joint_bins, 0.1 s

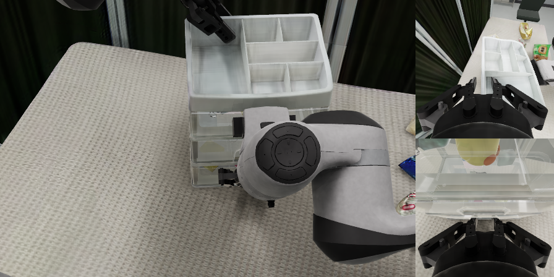R joints 134 -76 -109 -139 -131 117 45, 454 56 26, 52 15 -84, 29 -96 0, 36. L joints -9 10 9 -122 -52 130 64, 594 147 230, 17 -58 -79, -96 -29 0, 38. Camera -130 0 769, 65 16 -74, 23 -97 0

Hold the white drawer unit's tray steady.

128 129 128 127 128 126 129 204 128 127 128 127 128 128 128 1
